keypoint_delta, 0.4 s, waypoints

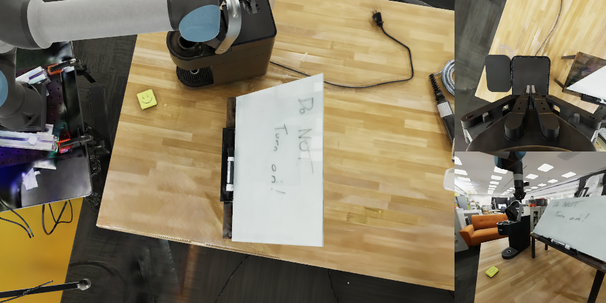R 49 1065 544, 3 100 1, 24 0 -97, 1. Camera 1479, 0 99 16, 100 0 0

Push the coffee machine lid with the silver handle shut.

R488500499507500496505500504
